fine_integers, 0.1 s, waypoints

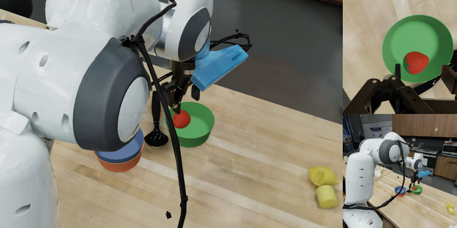R 598 -71 95, 0 0 -100, -87 50 0, 61. Camera -141 -240 876, 65 18 -73, 27 -96 0
59766,-7134,9518,15728,-27184,-63,6103

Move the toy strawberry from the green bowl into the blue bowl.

59746,-6544,5978,16690,-26577,-45,6128
